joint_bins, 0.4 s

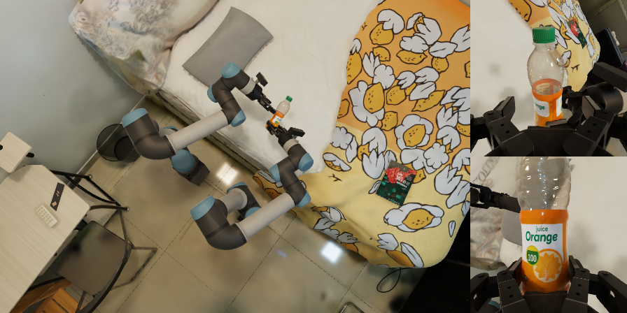R joints -200 -114 125 -106 -28 -35, 420 -26 78, 33 82 -47, 47 -58 -67, 51. L joints -202 -98 106 -134 -134 -13, 462 23 150, 12 -80 -59, -45 -57 68, 85. Camera -13 -123 1558, 12 10 -99, 61 -79 0

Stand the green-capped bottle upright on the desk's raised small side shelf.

128 128 128 128 128 128 33 120 134 132 112 133 120 200
